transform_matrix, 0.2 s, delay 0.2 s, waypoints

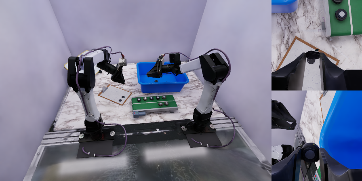R 353 -48 174, 29 93 -23, 30 -32 -90, 28. L 294 139 171, -6 -83 -56, -100 5 3, 22. Camera -386 112 710, 73 -6 -68, -8 -100 0
right matrix: 0.909 0.301 0.289 0.353 -0.190 -0.319 0.929 -0.048 0.372 -0.899 -0.232 0.174; gripper: 0.028
left matrix: -0.004 -0.998 -0.061 0.294 -0.560 0.053 -0.826 0.139 0.828 0.031 -0.560 0.171; gripper: 0.022

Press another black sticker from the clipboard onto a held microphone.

right matrix: 0.880 0.104 0.463 0.322 -0.458 -0.071 0.886 -0.036 0.125 -0.992 -0.015 0.216; gripper: 0.015
left matrix: -0.004 -0.999 -0.039 0.292 -0.228 0.038 -0.973 0.107 0.974 0.005 -0.228 0.231; gripper: 0.013
